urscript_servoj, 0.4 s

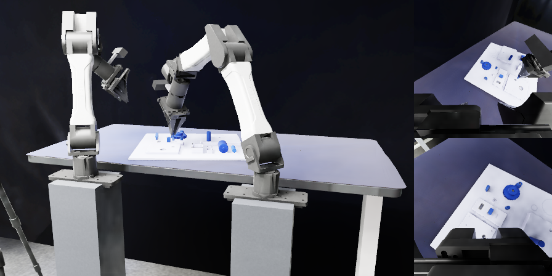R joints 47 121 98 -36 0 0, 337 114 70, 36 40 -84, 74 -67 0, 9. L joints 26 103 93 -61 47 63, 388 334 171, 53 -55 -65, -71 -70 2, 73. Camera -881 -338 343, 94 25 -22, 26 -97 0
servoj([0.8239, 2.1047, 1.7182, -0.6223, -0.0064, -0.0079]) # right
rq_move(224) # right
servoj([0.4582, 1.7991, 1.6307, -1.0650, 0.8154, 1.0979]) # left
rq_move(4) # left

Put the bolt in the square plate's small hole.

servoj([0.8257, 2.1111, 1.6859, -0.6067, -0.0045, 0.0025]) # right
rq_move(255) # right
rq_move(0) # left
